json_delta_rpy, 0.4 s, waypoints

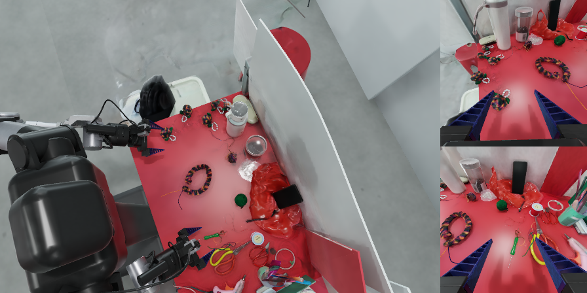R 276 -196 124, 82 12 -56, 19 -98 6, 96. L 244 257 116, 79 -24 -56, -31 -95 -2, 91. Camera 366 -113 1284, 8 21 -97, 93 -36 0

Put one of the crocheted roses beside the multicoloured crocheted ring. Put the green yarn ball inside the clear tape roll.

{"right": {"position": {"x": 44.3, "y": 26.5, "z": -11.3}, "rotation": {"roll": -4.9, "pitch": -2.2, "yaw": 2.8}, "grip": 0.83}, "left": {"position": {"x": -8.6, "y": 31.0, "z": -20.2}, "rotation": {"roll": -0.4, "pitch": 0.1, "yaw": -9.1}, "grip": 0.69}}
